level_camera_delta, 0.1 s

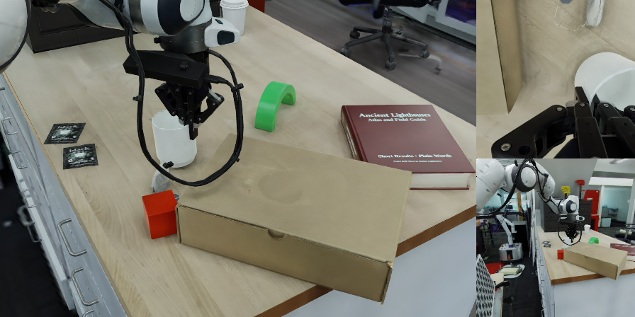R -87 516 807, 0 100 -2, -91 1 42, 6. Camera 590, 0 58 81, 100 0 0

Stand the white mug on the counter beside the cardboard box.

R499504504502500499494
